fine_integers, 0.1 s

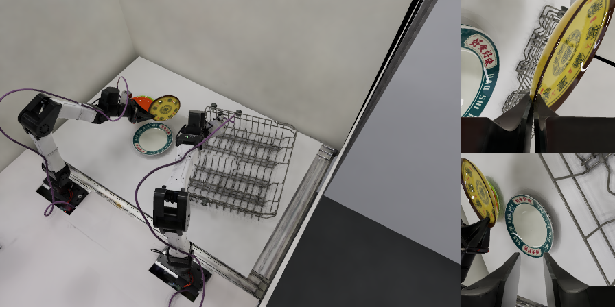R 398 -73 213, 59 42 -69, -28 -69 -67, 23. L 438 179 115, 73 -50 -47, 48 -13 87, 3. Camera -151 -598 1257, 45 28 -85, 53 -85 0
39835,-7256,21267,-23432,6454,-6558,2333,43781,17859,11475,17691,11244,4881,308

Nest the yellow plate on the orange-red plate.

38507,-8852,21853,-23558,6285,-6484,2410,42968,22220,10475,18175,11455,5270,0
